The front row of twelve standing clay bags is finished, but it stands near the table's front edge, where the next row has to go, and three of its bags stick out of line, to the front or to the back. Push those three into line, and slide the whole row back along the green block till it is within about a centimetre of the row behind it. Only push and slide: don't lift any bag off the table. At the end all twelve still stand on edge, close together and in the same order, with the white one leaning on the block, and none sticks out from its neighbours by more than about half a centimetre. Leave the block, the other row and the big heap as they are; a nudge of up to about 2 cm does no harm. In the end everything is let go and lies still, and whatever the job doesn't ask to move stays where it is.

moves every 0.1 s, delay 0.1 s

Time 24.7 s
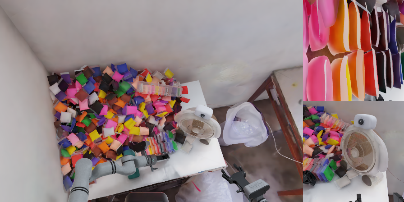C563 R594774298469556577593499538064e580756215 L528823322567571524570430513000e427742287

L530498505500499499500
L531496503e530500498
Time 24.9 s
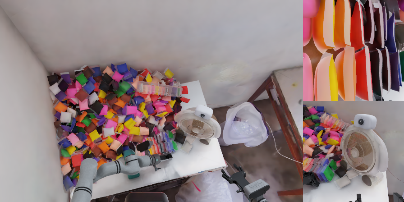C563 R594774298469556577593499538064e580756215 L532823323566571525570430513000e433742287

L521497500
L516497504
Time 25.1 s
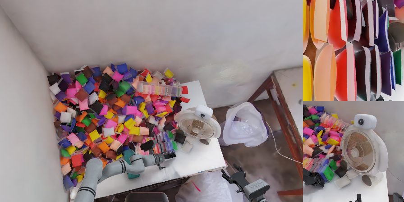C563 R594774298469556577593499538064e580756215 L537823324566571525570430513000e438742287

L514498509500499500500
L515497508
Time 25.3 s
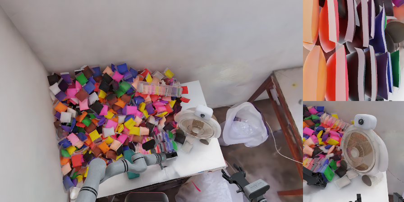C563 R594774298469556577593499538064e580756215 L539823326566571525570430514000e441741287

L513497505
L507497505498499498500
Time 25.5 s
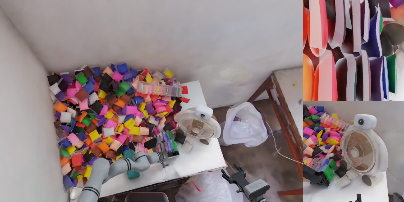C563 R594774298469556577593499538064e580756215 L541823328566571526570430513000e444741287

L503498505496499498500
L501499504496499499500e504498500
